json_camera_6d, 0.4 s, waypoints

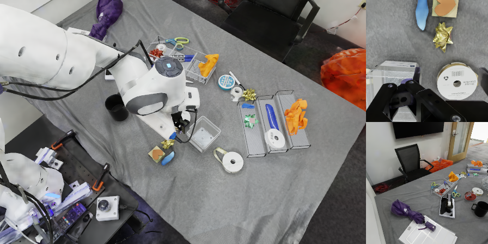R -40 12 932, -1 44 90, -75 -60 28, 78. Camera 985, 0 -45 -89
{"arm": {"position": [-0.040, 0.012, 0.932], "rotation": [-0.660, 0.670, -0.340, -0.751, -0.598, 0.281], "gripper": 0.078}}

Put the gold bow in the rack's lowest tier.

{"arm": {"position": [-0.069, 0.045, 0.973], "rotation": [-0.604, 0.711, -0.362, -0.797, -0.538, 0.273], "gripper": 0.078}}
